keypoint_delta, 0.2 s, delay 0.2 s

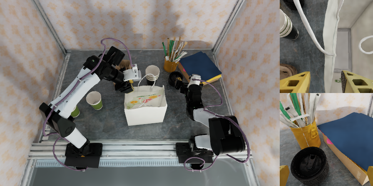R 276 827 548, 9 28 96, 98 12 -13, 93. L -46 698 429, 55 83 8, 11 3 -99, 33. Camera 970, -1 87 49, 100 1 0

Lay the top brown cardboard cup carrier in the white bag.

R490492522464574454477551489 L460468488515492507502494514
